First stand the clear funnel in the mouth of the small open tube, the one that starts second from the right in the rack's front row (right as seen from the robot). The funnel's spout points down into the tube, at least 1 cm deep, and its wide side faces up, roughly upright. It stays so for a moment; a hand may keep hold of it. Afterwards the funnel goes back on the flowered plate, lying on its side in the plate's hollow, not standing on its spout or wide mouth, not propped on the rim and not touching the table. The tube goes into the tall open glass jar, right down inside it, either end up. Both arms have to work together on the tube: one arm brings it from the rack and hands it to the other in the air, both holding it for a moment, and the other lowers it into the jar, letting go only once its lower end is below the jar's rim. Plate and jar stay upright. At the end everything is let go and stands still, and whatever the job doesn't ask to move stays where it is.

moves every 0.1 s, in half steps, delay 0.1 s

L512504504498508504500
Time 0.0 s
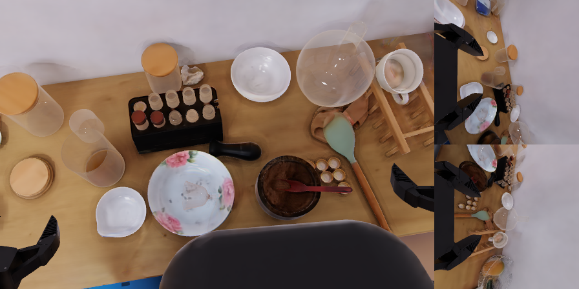C573 R585667298469559575592500538094e594629169 L417669271509560580599501488095e444627145

L526510505493516505500
L541516509489526509500e419468502
L549518510489532511500e402464510
L553520509486536512500
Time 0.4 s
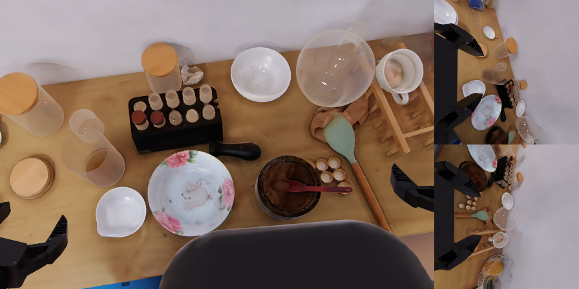C573 R585667298469559575592500538094e594629169 L422671272516564575597505475095e434624146

L551520509486534512500
L553518513488534513500
L553516513489534511500
L553516513489534511500
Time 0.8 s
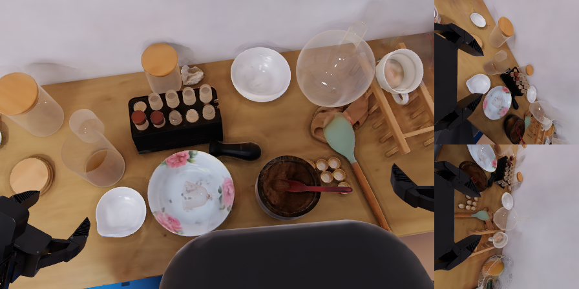C573 R585667298469559575592500538094e594629169 L432675274526573563587510452095e416621153

L553516513488534513500
L555520513491536511500
L555522515491536509500
L553532515489534509500e422478605
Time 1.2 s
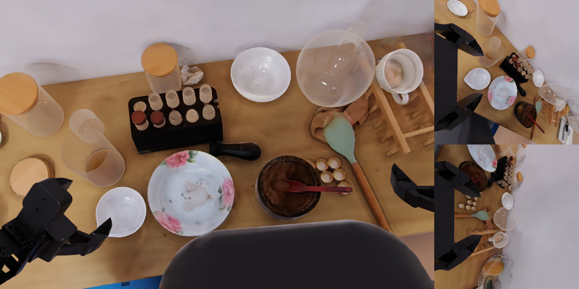C573 R585667298469559575592500538094e594629169 L443679276534580549572511431095e399619169

L552532517491536507500e429470616
L553538515493536505500
L553542515493536505500
L553544513492536503500
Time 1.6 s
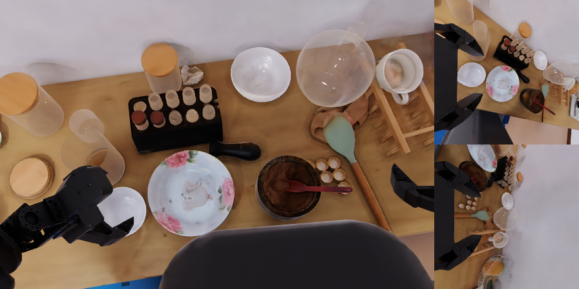C573 R585667298469559575592500538094e594629169 L454687279542584534551509415095e386615190

L550544518494536503500
L536528515498522500500
L541528513498522498500
L545538512496528499500
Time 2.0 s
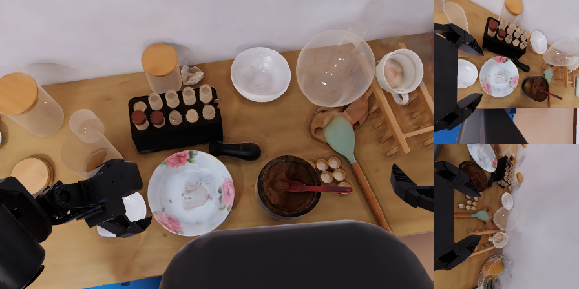C573 R585667298469559575592500538094e594629169 L463694281546586521532506405095e386620205

L541530509494522499500
L533524510496518499500
L531524512498518500500
L530526506498518500500
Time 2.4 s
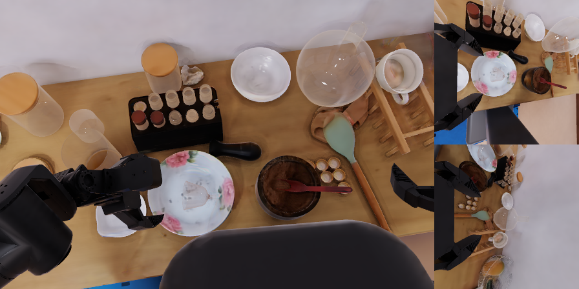C573 R585667298469559575592500538094e594629169 L470701283549587511517503401095e390629212

L523520507498514500500
L515514506498510500500
L513510506498508500500
L512510504500508500500
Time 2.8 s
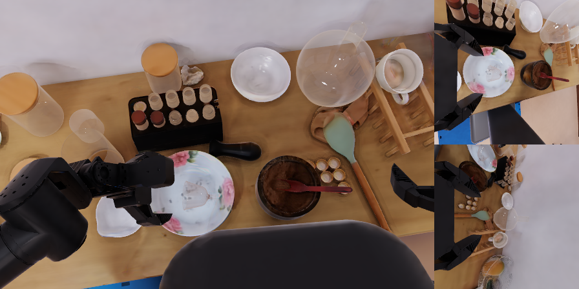C573 R585667298469559575592500538094e594629169 L475704284550587505507501400095e393633216

L512508504500506500500
L510508503498506500500
L510506503
L508508503500504500500
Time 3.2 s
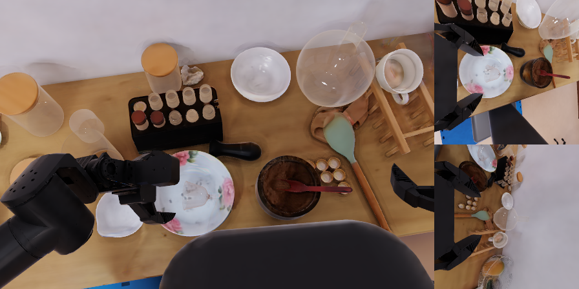C573 R585667298469559575592500538094e594629169 L477706284550586502503500400095e395634218

L508508501500506500500
L508506503
L504502502
hold
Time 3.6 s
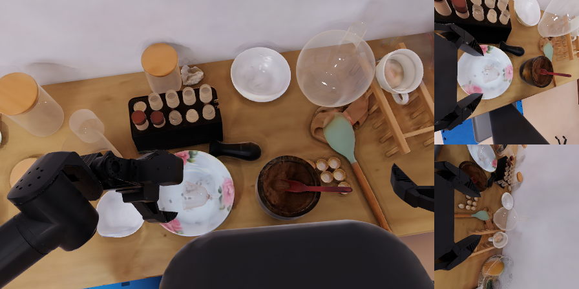C573 R585667298469559575592500538094e594629169 L478707285550586500500500400095e396636220

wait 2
L514522500500502500493
L528546500500502500493
L537558497498502500490
L535556496498500500493
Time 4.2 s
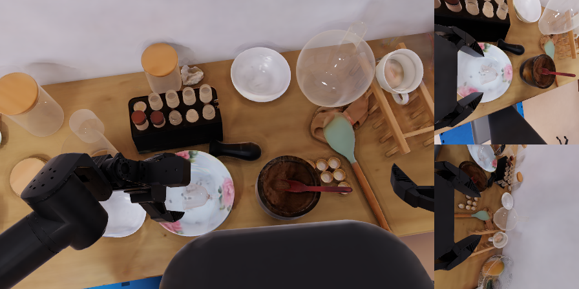C573 R585667298469559575592500538094e594629169 L482713285550587500499500400090e399639221

L529546498500500500493
L523538497500500500495
L512522498498500500460
L504508497498500500460
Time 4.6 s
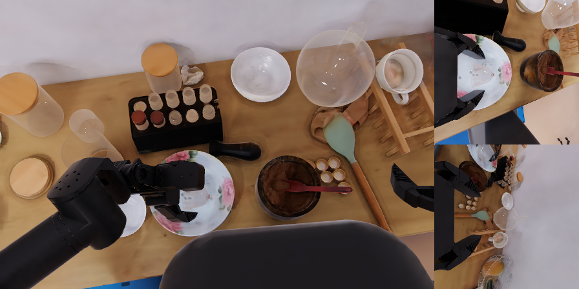C573 R585667298469559575592500538094e594629169 L487722285550587500499500400079e404643222

L500500498500500500465
L500496498500500500479
L500496500500500500479
L500498500500500500479
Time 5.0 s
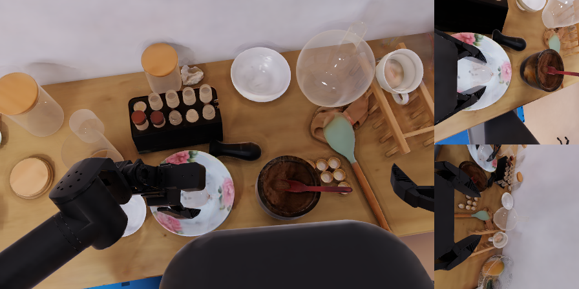C573 R585667298469559575592500538094e594629169 L487722284550587499499500400063e404644222

hold
hold
L498478502
L498458502
L501448504
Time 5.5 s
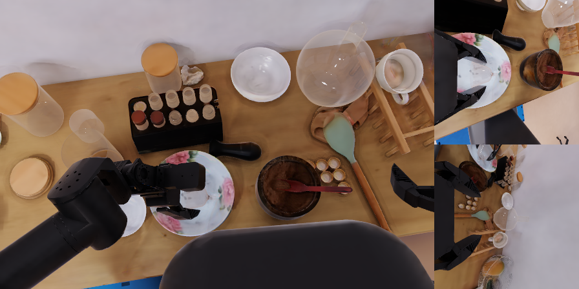C573 R585667298469559575592500538094e594629169 L487719284550587499499499400063e403643222

L502448502
L502468502
L502488502
hold
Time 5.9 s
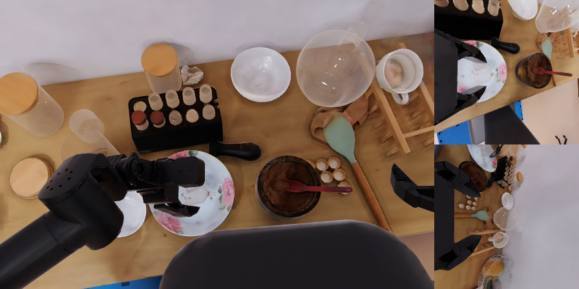C573 R585667298469559575592500538094e594629169 L487712285550587499499500400063e402641223

hold
L499492506508506501490
L500482512514512504490
L499474520522520505490
L501468522526526503490
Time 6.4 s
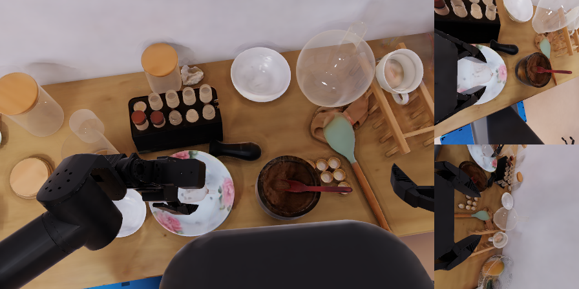C573 R585667298469559575592500538094e594629169 L487709286549587503493507400063e401640223

L497468524528526506490
L497468524527526508490
L499468522527526508490
L499470524527526508490
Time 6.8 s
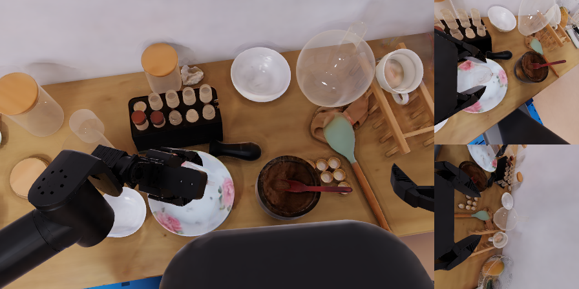C573 R585667298469559575592500538094e594629169 L486703291546588511474525407063e397636225

L499472524525526507490
L499474526525526509490
L496476528527526511490
L497478526525526511490
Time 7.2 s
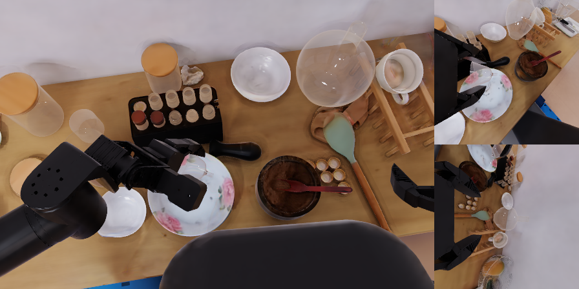C573 R585667298469559575592500538094e594629169 L486697297543588520455540420063e395633227

L497478526525526513490
L496480528525524513490
L496480528525524513490
L494480530525524513490
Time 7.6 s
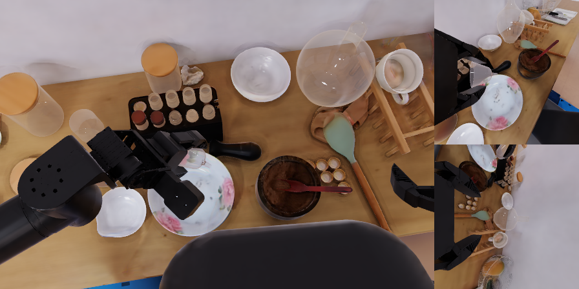C573 R585667298469559575592500538094e594629169 L486693302540587528438548438063e395630230

L496480530525526513490
L496482528525526513490
L496482528524524515490
L496482528524524515490
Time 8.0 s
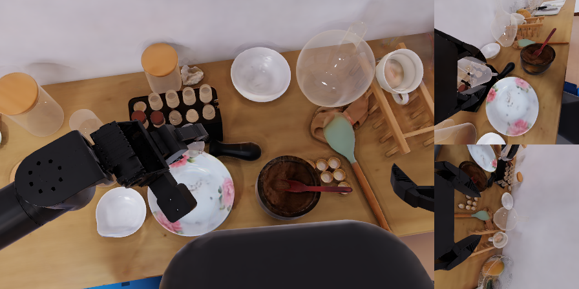C573 R585667298469559575592500538094e594629169 L485689308537586536423550460063e394627233

L498482528524526515490
L498484530524524515490
L498488530524524517490
L496490528522524519490
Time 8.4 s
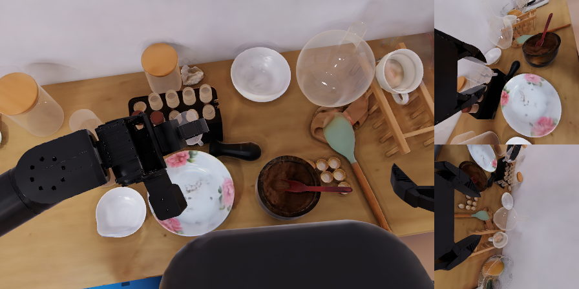C573 R585667298469559575592500538094e594629169 L484685313534583545412545483063e394625236

L496490528522524519490
L496490528522524519490
L496494528522522521490
L496494528522522521490
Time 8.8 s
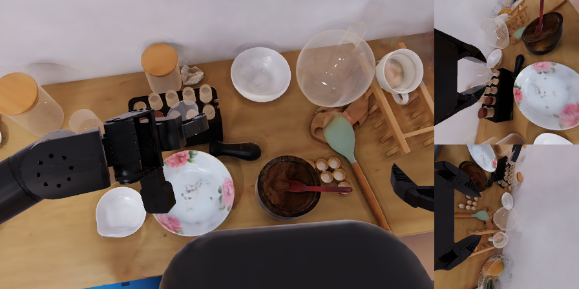C573 R585667298469559575592500538094e594629169 L483684319531579552406533505063e395623240

L497496526522524521490
L494496528522522521490
L499500526518520520490
L503504525516518518490
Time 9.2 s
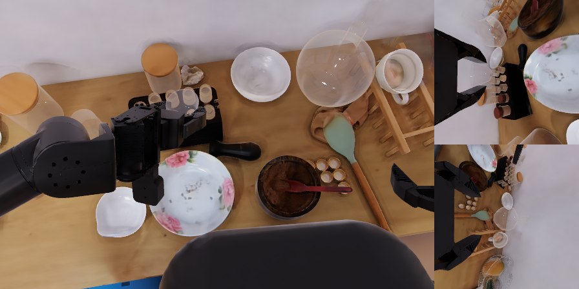C573 R585667298469559575592500538094e594629169 L482683325528575560404516525063e396622243

L503506523512514514490
L502508514507508509490
L505508511505506507490
L505508507503506504490
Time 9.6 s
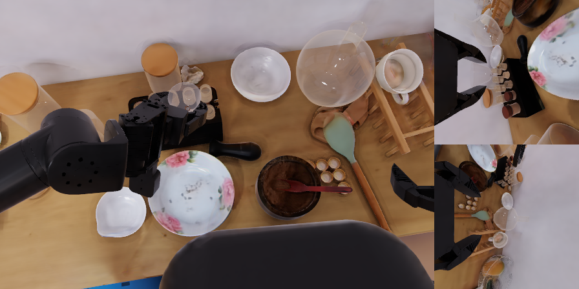C573 R585667298469559575592500538094e594629169 L482684329526573564406505533063e398622246

L505508507503504504490
L503506508503504504490
L503508506503504504490
L501506506
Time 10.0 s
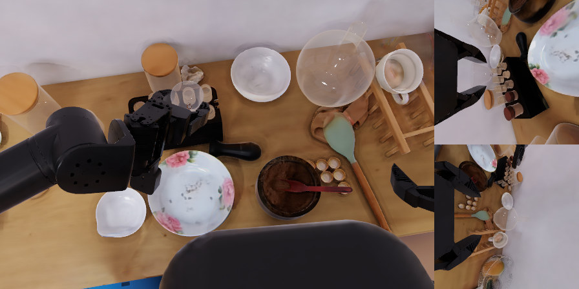C573 R585667298469559575592500538094e594629169 L483685331526572565407501536063e399623248

L504504502
hold
hold
hold
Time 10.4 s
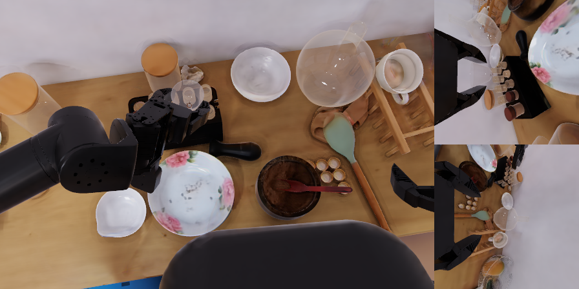C573 R585667298469559575592500538094e594629169 L483686331525571565407500537063e399623248

L502514498
L500526498
L501534496
L501532496
L502520496
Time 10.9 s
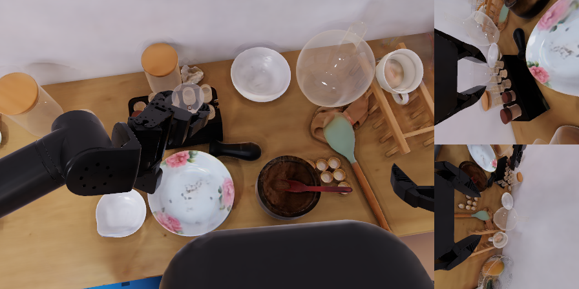C573 R585667298469559575592500538094e594629169 L483690331525571565407499537063e400625248

L501518496
L502518500
L500520498
L502512496
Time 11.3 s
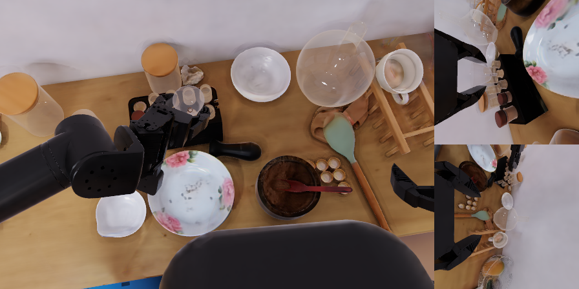C573 R585667298469559575592500538094e594629169 L483693331525571565407499537063e401626247

L500510498
L500512498
L500514498
L502514496
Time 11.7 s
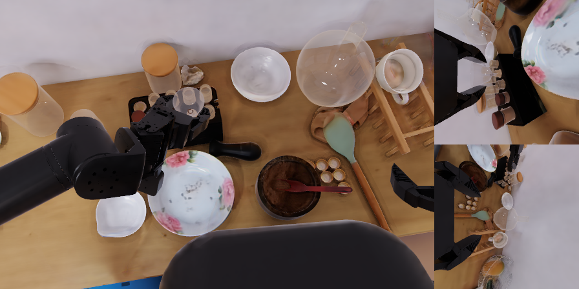C573 R585667298469559575592500538094e594629169 L483695331525571565407499537063e401627247

L502514498
L500510498
L500504498
hold
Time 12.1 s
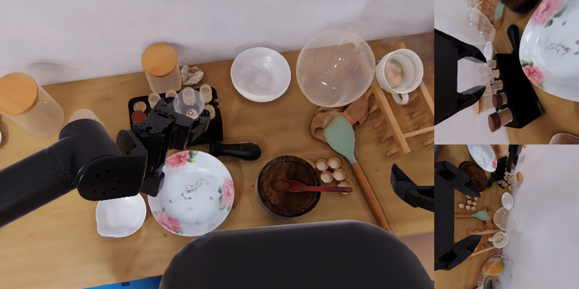C573 R585667298469559575592500538094e594629169 L483697331525571565407499537063e401627247

hold
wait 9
R494502503500500500460 L500478500
R487504504500502500460 L500456500
R481504508502502500460e524484501 L499432504497498496490
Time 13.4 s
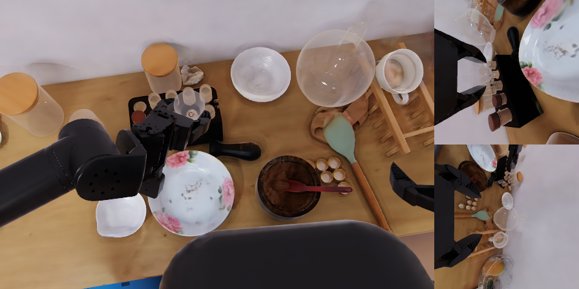C573 R585668298470559575593500538084e595629169 L483695330526572564407500537063e401627247

R477504509502502500460e534478502 L500424502491494493490
R482508502498498500469 L497440508495494493490
R475508505500500502479 L499466496489490489490
R468508510502502502489 L497488475478482485490
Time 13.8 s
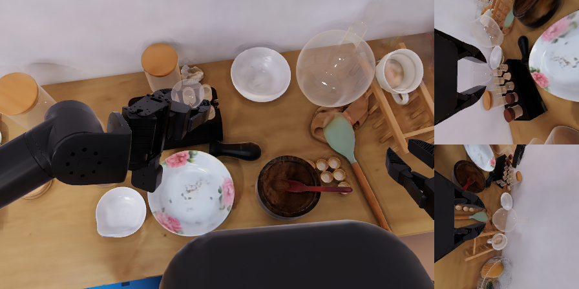C573 R581669300471558576593499536036e599627170 L483684330527575561406508533063e399623248

R458508513502502502500e530492514 L498494471474480483490
R458508515502502500500e540490517 L498502469474480481490
R456512511502502500500 L494508469474478483490
R456510511 L494508467472478482490
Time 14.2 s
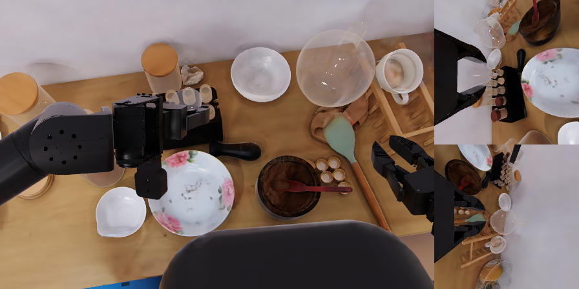C573 R575671303473557578594499534029e603628173 L484683323530581550405525516063e398623246

R456508513502502502500e515514522 L496510467472478482490
R458508515504502502500e521514527 L494512471472478484490
R456510515502502502500 L496516467472478486490
R458512515502502502500 L496516471471476488490
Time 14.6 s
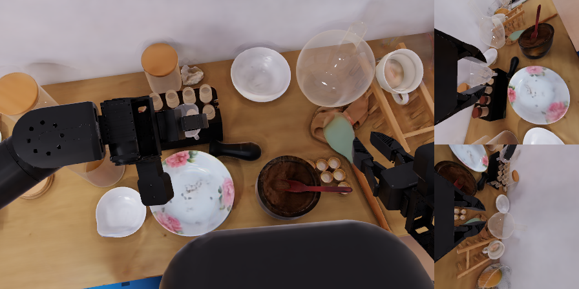C573 R567673305474555579595499531029e605631177 L483685316534587537408538494063e397625243

R456508517504502502500 L498518467471476488490
R458510515e506524529 L498520469471478488490
R456510515502502500500e506524533 L496524469471478490490
R458510515502502500500 L496526471470476494490
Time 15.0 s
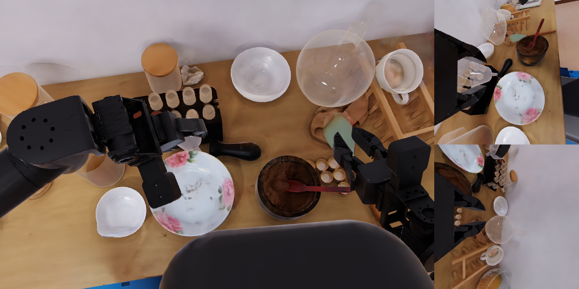C573 R559674308476554581596499529029e604636182 L483688309537590524414543471063e397627240

R456512513502502502500 L498528469469476494490
R458510515502504502500 L500526470469476492490
R458510513 L498526471469476492490
R458510515502502502500e490526531 L500528470471476492490
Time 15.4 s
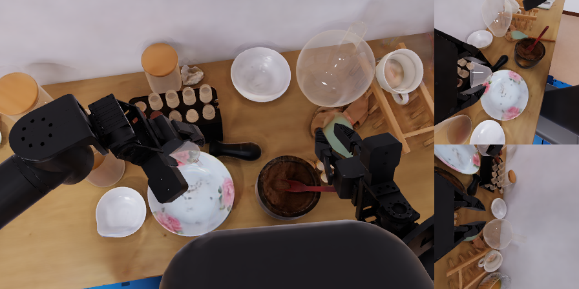C573 R551677311478553582596499527029e602642187 L483694303539592510424538447063e398630238

R460510515504504501500e492524531 L500530470470476494490e512526483
R456510515 L498534467468476496490e512526483
R456510515502502502500 L500538468468476496490
R458510515502504502500 L498542467468476498490
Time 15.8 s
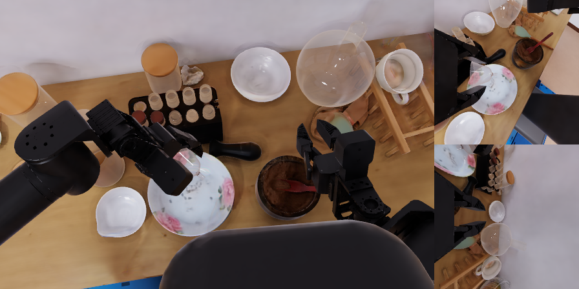C573 R543679314480551584597499524029e599647193 L483700296542591496437527427063e400634235

R460510513 L500546466468478500490
R460510513502502500500e486520528 L499548464467478502490
R477506509e499510522 L499530478480486501490
R481504506 L500530484488492502490
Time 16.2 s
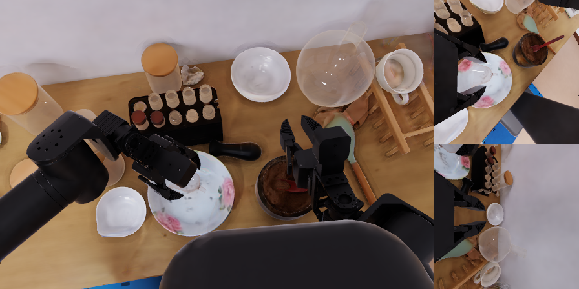C573 R536680317482550585598499522029e595652197 L483708290544589484449509414063e402638234

R487502506502502500500 L502534488488492500490
R485504506 L500538484488492500490
R488504502 L499526490492494501490
R492502503e508502515 L501520494
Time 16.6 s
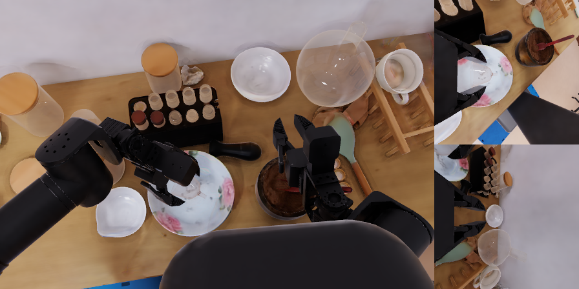C573 R533681317482549585598499521029e594653199 L482714287544587479454502411063e404640233

R494502503e512502516 L502520496
R496500503 L501520496
R496500503 L501516496
R496500501 L500512498498500502490
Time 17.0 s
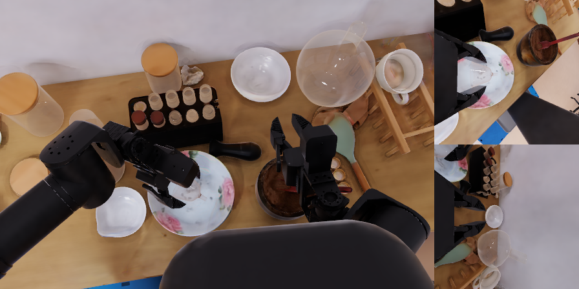C573 R532681318482549585598499521029e595653201 L482718287544587479455501411063e405641233

R496502501 L502512498
R496502501 L500512500
R496502501500502502500 L500510502
Re511500511 L500508502
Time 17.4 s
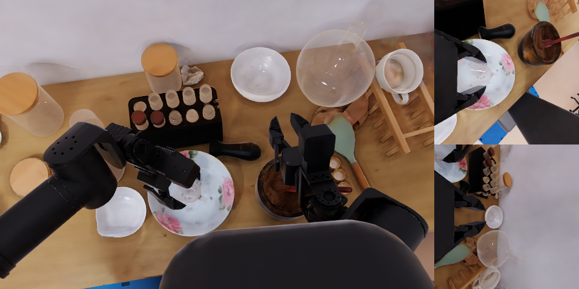C573 R531681318482549585598499521029e595654202 L482720286544587478455500411063e406641234

Re513498512 L502504500
hold
hold
hold
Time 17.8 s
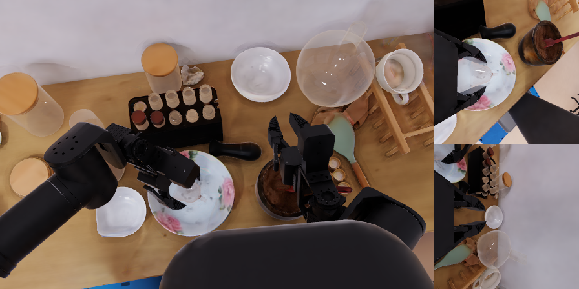C573 R531681318482549585598500520029e596654203 L482721287544587478455500411063e406642234

hold
hold
hold
hold
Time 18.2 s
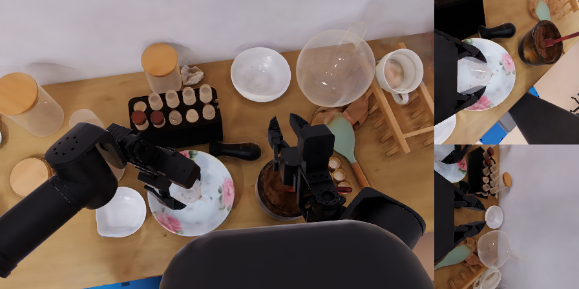C573 R531682318482549585598500520029e596654203 L483721286544587478455500411063e406642234

hold
L500500500500500500521
L500500500500500500521
L500500500500500500518
L500500500500500500508
